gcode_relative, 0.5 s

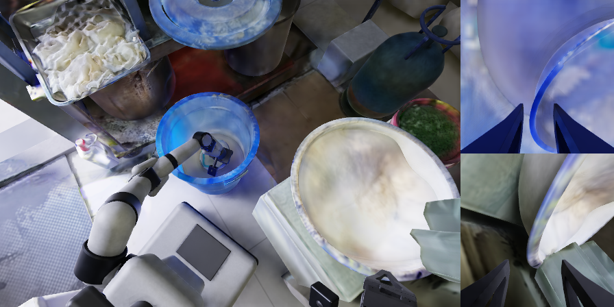R 300 -332 849, 66 -17 -73, 70 48 52, 48. L 485 169 218, 16 -20 -97, -18 96 -23, 28. Camera 216 -51 1324, 26 19 -95, 58 -81 0

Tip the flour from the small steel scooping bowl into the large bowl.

T1 G91 G1 X0.0 Y0.0 Z0.0 A0.0 B0.0 C0.0 S50.3
T2 G91 G1 X1.6 Y-1.9 Z-9.3 A0.0 B0.0 C0.0 S27.1
